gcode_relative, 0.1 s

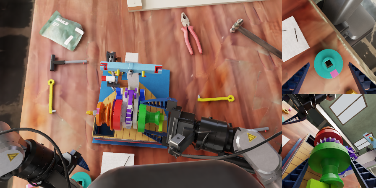R 314 -29 136, 35 92 -16, 64 -11 76, 90. L 153 190 24, -30 -40 -87, -80 60 0, 92. Camera 134 -7 775, 37 -3 -93, -7 -100 0

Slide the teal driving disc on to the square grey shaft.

T1 G91 G1 X0.0 Y0.0 Z0.0 A0.0 B0.0 C0.0 S74.3
T2 G91 G1 X-0.5 Y-0.6 Z-2.1 A0.0 B0.0 C0.0 S91.6
